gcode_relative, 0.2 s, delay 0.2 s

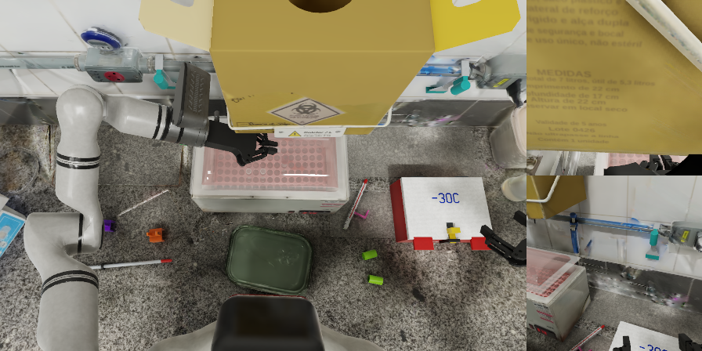R 235 -422 264, 75 30 -59, 38 -93 2, 62. L 384 -9 251, -1 -87 -49, -100 1 0, 6. Camera 149 5 845, 29 0 -96, 1 -100 0

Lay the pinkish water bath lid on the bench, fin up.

T2 G91 G1 X-20.7 Y22.3 Z0.9 A-0.6 B-0.3 C0.3 S0.0
